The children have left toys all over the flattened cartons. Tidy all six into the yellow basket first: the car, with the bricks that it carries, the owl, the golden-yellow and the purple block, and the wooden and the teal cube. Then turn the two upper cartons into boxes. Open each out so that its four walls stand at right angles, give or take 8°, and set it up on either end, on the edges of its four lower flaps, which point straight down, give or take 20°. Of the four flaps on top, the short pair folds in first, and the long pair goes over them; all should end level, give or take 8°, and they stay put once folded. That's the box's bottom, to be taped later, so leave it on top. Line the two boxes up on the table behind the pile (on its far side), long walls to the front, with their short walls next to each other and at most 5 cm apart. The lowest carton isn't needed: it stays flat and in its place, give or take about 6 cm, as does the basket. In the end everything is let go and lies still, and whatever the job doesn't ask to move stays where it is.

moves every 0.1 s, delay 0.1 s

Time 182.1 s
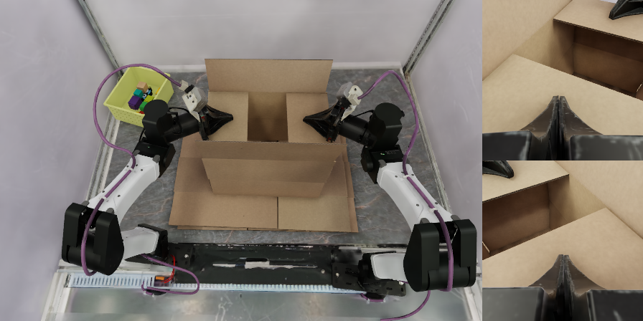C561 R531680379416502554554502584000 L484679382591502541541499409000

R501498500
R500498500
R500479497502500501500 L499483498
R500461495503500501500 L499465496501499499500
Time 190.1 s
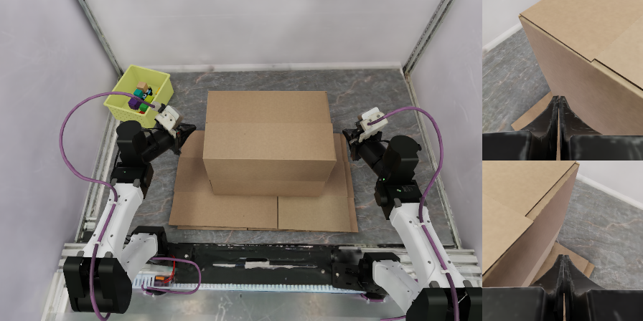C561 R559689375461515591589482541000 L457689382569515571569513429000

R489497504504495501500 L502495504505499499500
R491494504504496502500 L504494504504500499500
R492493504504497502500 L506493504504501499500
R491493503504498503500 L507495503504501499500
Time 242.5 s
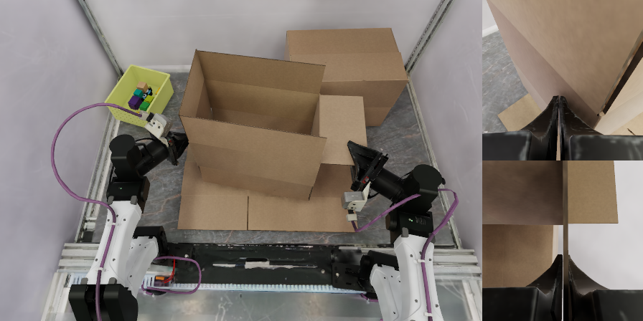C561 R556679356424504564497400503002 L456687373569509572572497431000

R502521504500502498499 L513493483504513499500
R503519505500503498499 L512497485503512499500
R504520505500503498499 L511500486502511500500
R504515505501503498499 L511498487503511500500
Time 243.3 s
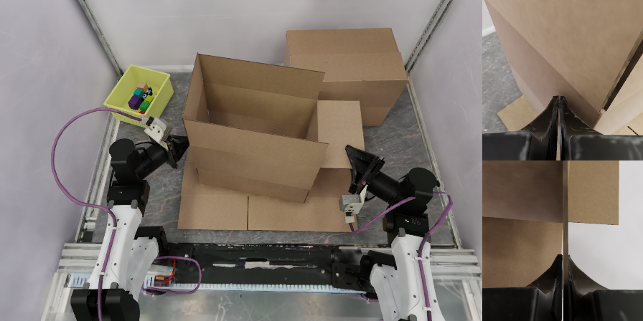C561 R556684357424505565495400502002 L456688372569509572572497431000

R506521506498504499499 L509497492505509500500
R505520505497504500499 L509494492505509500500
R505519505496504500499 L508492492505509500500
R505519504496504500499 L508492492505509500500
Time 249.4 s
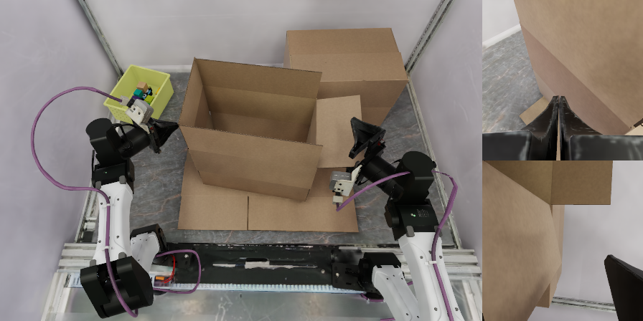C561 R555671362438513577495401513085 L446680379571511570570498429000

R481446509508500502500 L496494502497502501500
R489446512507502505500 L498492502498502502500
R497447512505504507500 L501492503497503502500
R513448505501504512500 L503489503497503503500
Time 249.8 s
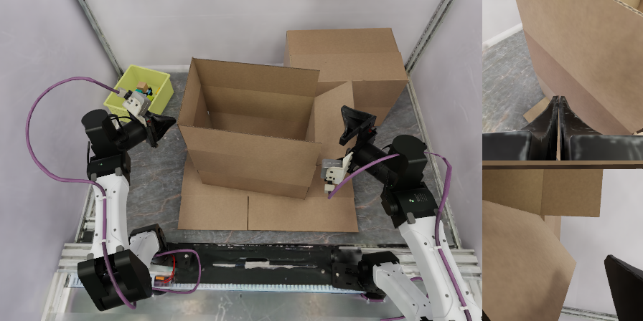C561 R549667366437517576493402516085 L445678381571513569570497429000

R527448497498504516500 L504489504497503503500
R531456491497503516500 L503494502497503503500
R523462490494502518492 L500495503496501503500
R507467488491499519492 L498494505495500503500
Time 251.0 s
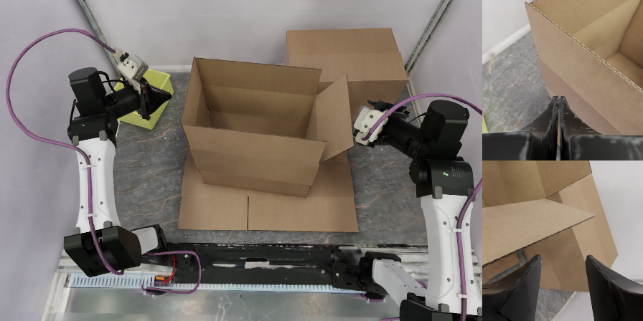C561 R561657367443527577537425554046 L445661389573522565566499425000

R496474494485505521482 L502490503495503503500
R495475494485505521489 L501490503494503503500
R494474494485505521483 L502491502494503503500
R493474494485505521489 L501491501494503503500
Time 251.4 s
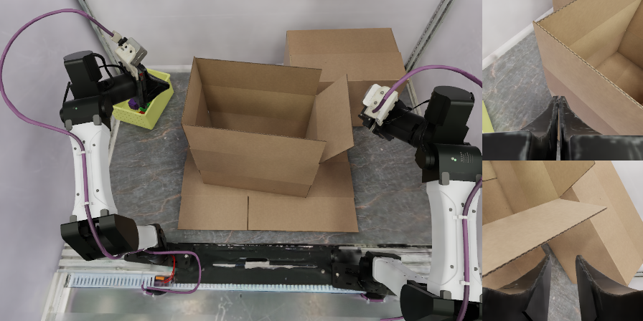C561 R560657366443534575552445565025 L445655392574525563565500424000

R489474494485504521486 L502492501494503503500
R485475493484504522493 L502492501494503503500
R483475495485505521494 L504493501494503504500
R483476497485507520500 L506494500493504504500
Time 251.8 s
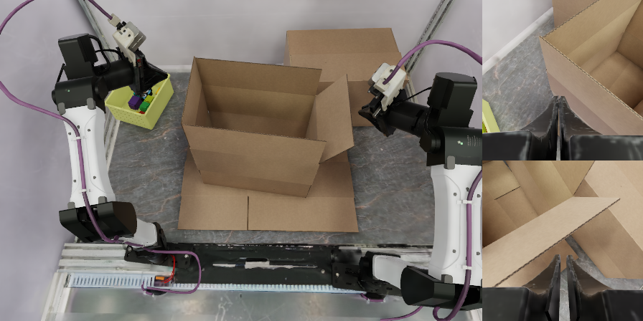C561 R559656366442541570566473570006 L446648395574529560563500422000

R477476497485507519495 L510497498493505504500
R475475498485507519500 L513500497492505505500
R467474502492506514500 L524505494493503503500
R461473505499504508500 L533505492494501501500
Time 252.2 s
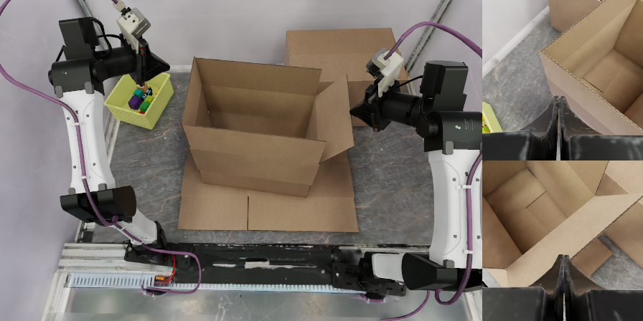C561 R553655366439545565572496569000 L448644397575533557560501420000

R455472508505502504500 L539505490495498500500
R466468511509503503500 L530501492497496499500
R469469514509504502500 L528497496500494499500
R467471514508505502500 L528496500501494499500
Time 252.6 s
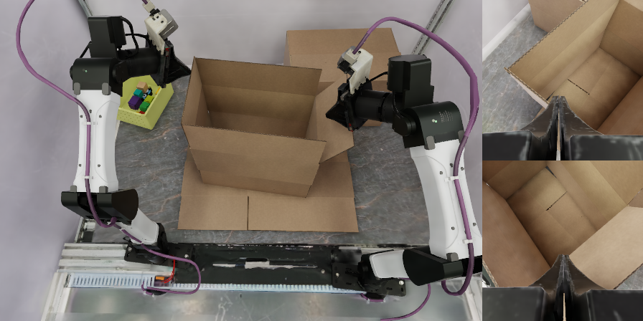C561 R539656365438551559571505570000 L462646394577538552557498418000

R458473512507503501500 L536498501501495499500
R469474510507503502500 L527499502500496499500
R470474510507504503500 L527500506500494499500
R470473510507505503500 L527500510500493499500
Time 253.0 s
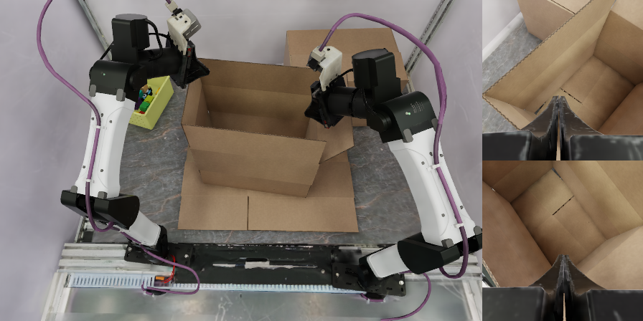C561 R527657367440556558571504570000 L473645393576538552557498418000

R459472509507503503500 L538501512500494499500
R466472508507502504500 L531502511500496499500
R468476511507503505500 L528503513501495499500
R468478512508504506500 L527501512502494499500
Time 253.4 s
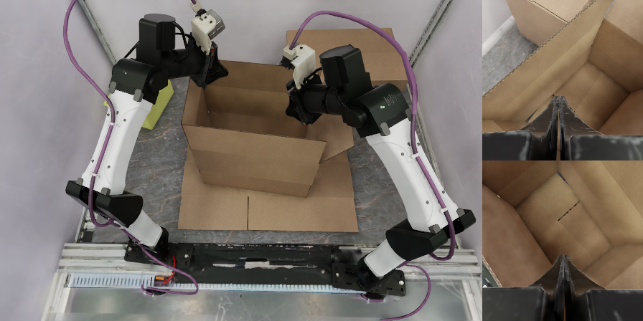C561 R517657368441558556570502571000 L484647393576540552558497418000

R460476512509503507500 L533499509503495499500
R463482508510502508500 L534512509501496500500
R471487507510503510500 L526523513500496501500
R480490505511504511500 L517530515499495501500
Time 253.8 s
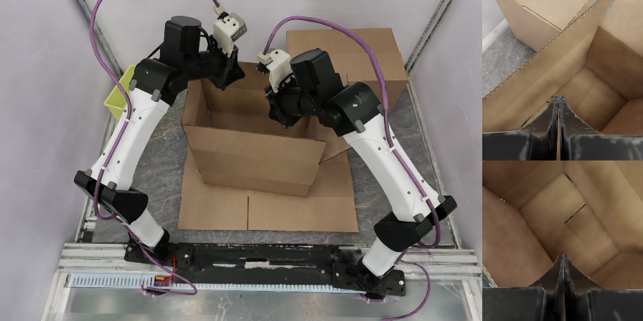C561 R506662368444562555570500571000 L494650394574542553559498419000

R482489499511503512500 L516534520498495501500
R480479493514503514500 L518532523499496501500
R483466495515502515500 L514521520
R484458491514502515500 L507512523501499500500
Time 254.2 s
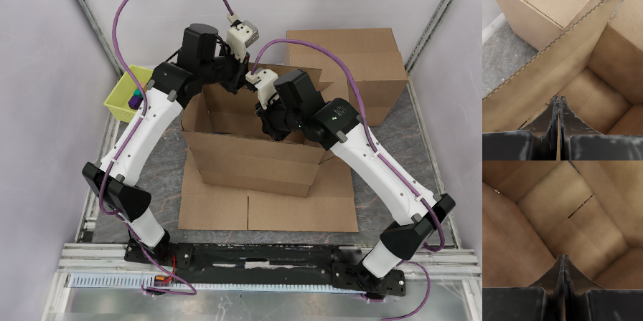C561 R503674366447566554571499570000 L499658397571545554561498421000

R487454491513502515500 L500503523502501500500
R489458488512502514500 L498496524503502499500
R491462488511501513500 L497492522504502498500
R493463492510501512500 L499493515503502499500
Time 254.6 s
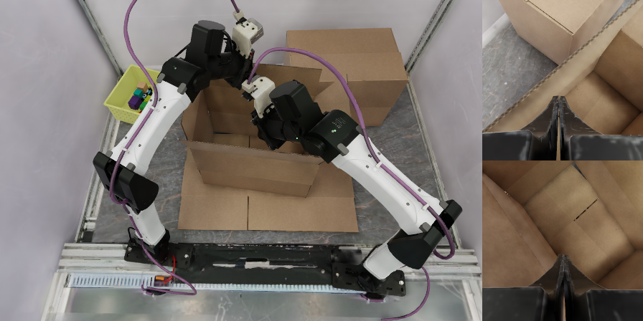C561 R500673361446562556571498571000 L501662404570546554562498422000

R493463496510501512500 L502494510503502499500
R493464497509501512500 L502495510502502499500
R493465496509500512500 L501498509
R494465496509500512500 L501498510502502499500
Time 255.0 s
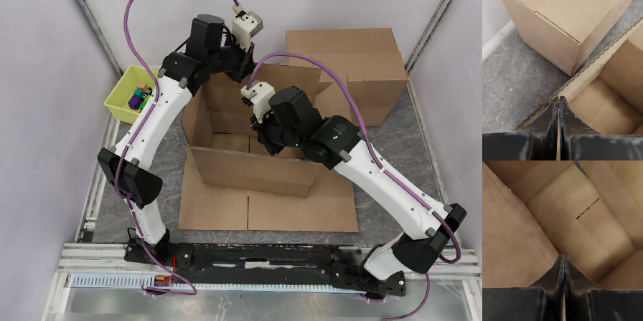C561 R500672358446562557571497571000 L502660408571544555562499422000

R494465496509500512500 L500499510
R494464498509500512500 L498499508
R493464500509501512500 L498497507
R493465501508501512500 L497497505
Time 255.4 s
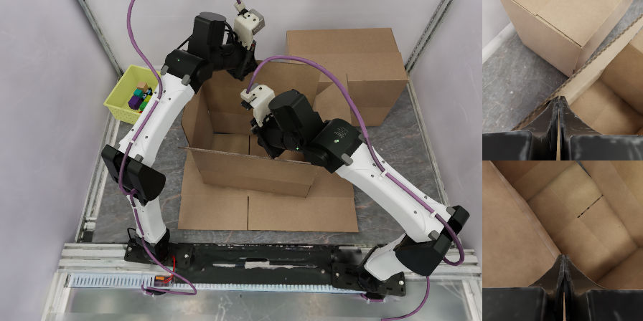C561 R500672356445562557570496571000 L502660410571544555562499421000

R494465502508501512500 L497496504
R494465502508501513500 L497497504
R494465502508501513500 L497497504
R494467502508500512500 L498497503
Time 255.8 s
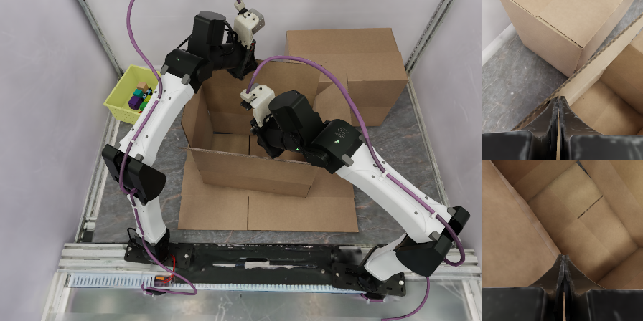C561 R500671356445560557570497571000 L502660410571544555561499421000

R494473503507500510500 L499498502
R494484503504500506500 L501498501
R494494504502500503500
R495500502
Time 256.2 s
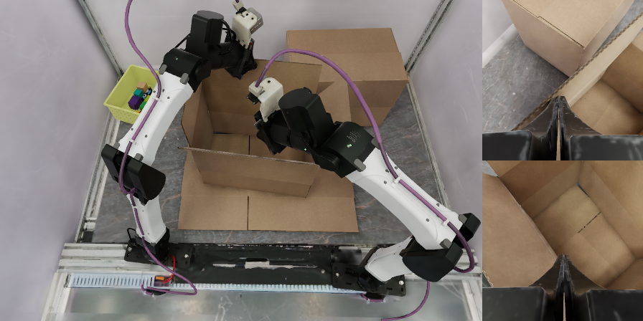C561 R499663357440551562571498570000 L502660411572543555561499421000

R497501502
R498503501
R499504502
R499504501
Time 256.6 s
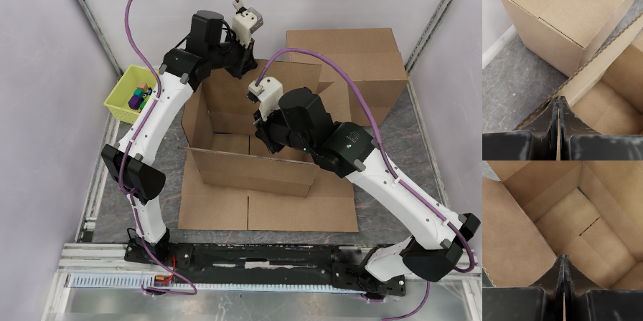C561 R498663357439550562571499570000 L502660411572543555561499420000

R499503501
R500502501
hold
hold
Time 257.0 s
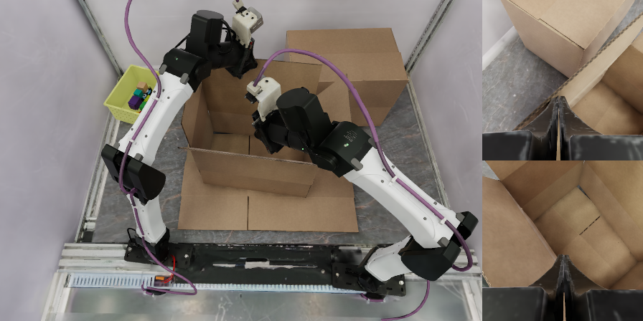C561 R498664357440551562571499570000 L502659411572543555561500420000

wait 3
R510486508500497499500 L490489488499498498500
R518473516501495499500 L481477477499497495500
R527460519502493500500 L472466469500496494500
R535460518502494501500 L464457463501496493500
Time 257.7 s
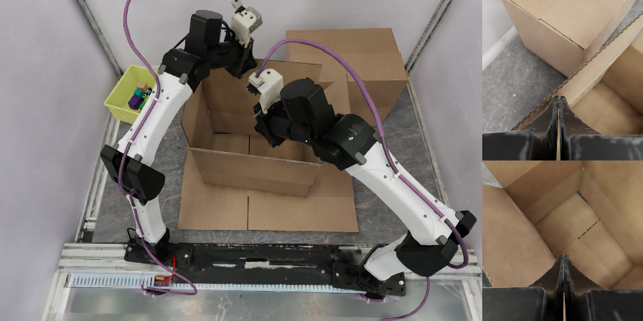C561 R500657360438548562570499571000 L500658410572542556561499421000

R539477503501493500500 L461460469504498494500
R541493491499493499500 L461474477504501496500
R544504484498493498500 L463490486502502498500
R535504482498494499500 L474501493
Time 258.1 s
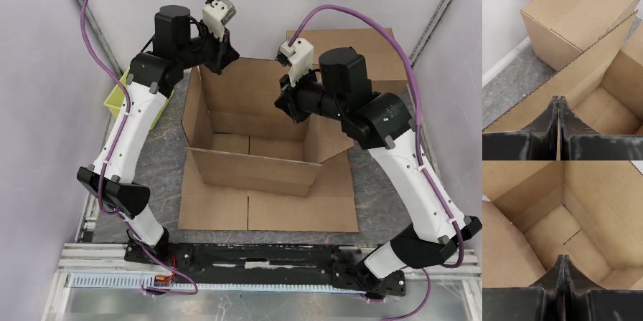C561 R511646366436544563569498572000 L489643404573531561564501423000

R536501482501495501500 L475504495501504500500
R537502484502495502500 L471502493502505500500
R541506487501495502500 L464501493502505499500
R545503489502496502500 L461498491502504498500
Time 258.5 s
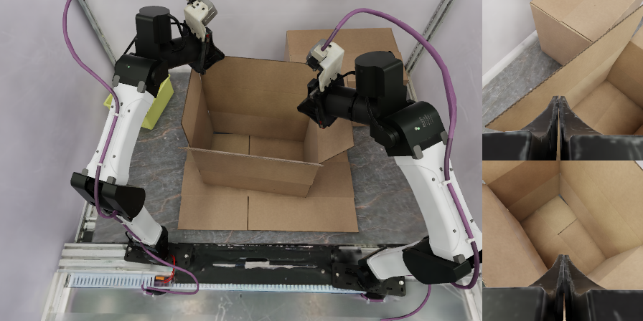C561 R522645362434543562568499573000 L481645405573532561564500423000

R541503486502495503500 L463499488501505498500
R540507483501493502500 L465503485500506498500
R540508482500493503500 L465503489500507498500
R539508482500492503500 L465505492499507498500
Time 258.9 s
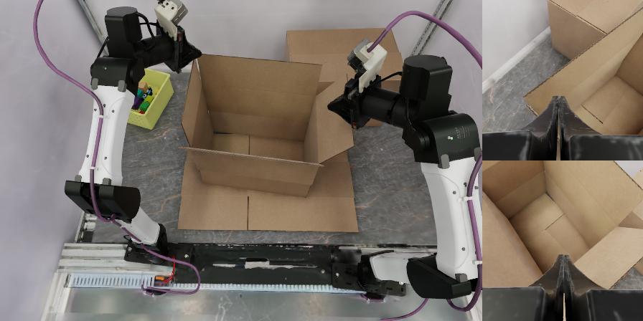C561 R538644361435538566571499570000 L467644407573528562565500424000

R537508482500492504500 L467505495499507498500
R535514482500491504500 L469513495497508498500
R533519482499491505500 L470522496496508497500
R530521482499491506500 L472526496495508497500
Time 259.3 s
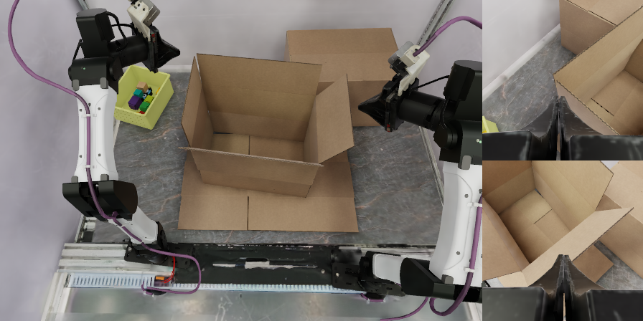C561 R556644360436534569572497569000 L452644409575525562563501423000

R515532483501491505500 L485532495497509498500
R502542485502491504500 L498538495498510500500
R493546487503492503500 L507539495499510501500
R491538490505494501500 L512537497500510501500
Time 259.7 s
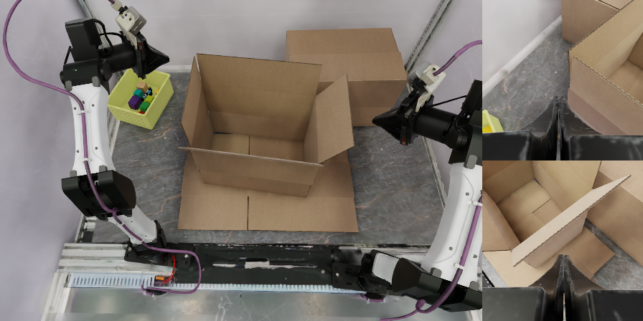C561 R564652357434533567571501570000 L445650410577525559560500420000

R490535494505496500500 L516536498500510501500
R490540496502497501500 L520541499499510501500
R491535498 L519535498498509501500
R491537499 L517538499497508501500
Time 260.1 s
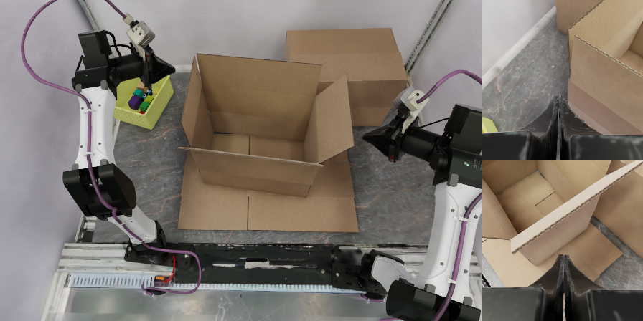C561 R561665354432532566569499572000 L446662411580526554556501417000

R491539499 L514542500497508501500
R489544497 L512549500496507501500
R480540497 L514554501495506502500
R473532499 L516553502495505503500
